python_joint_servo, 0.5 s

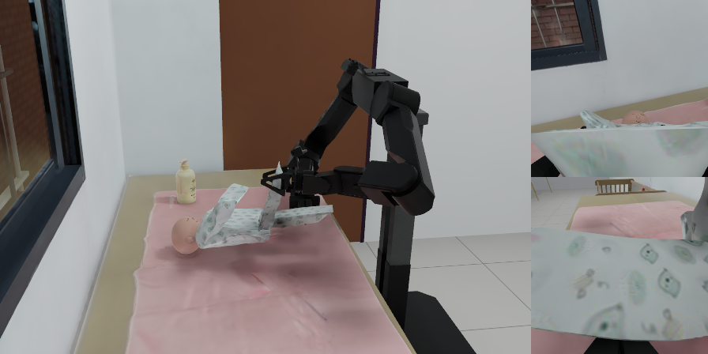R joints -29 14 79 -93 -32 6 14, 268 181 87, 13 94 -30, 99 -15 -2, 0. L joints 21 -65 -61 128 52 50 13, 407 264 268, 98 -19 5, -18 -98 -11, 69. Camera 583 1779 832, -11 -93 -34, -99 11 0
right.servo_j([-0.512, 0.240, 1.387, -1.631, -0.561, 0.112, 0.244])
right.gripper.move(0.000)
left.servo_j([0.365, -1.128, -1.058, 2.234, 0.905, 0.877, 0.231])
left.gripper.move(0.069)

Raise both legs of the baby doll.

right.servo_j([-0.542, 0.264, 1.361, -1.697, -0.582, 0.111, 0.267])
left.servo_j([0.239, -1.109, -1.070, 2.181, 0.897, 0.877, 0.472])
left.gripper.move(0.030)
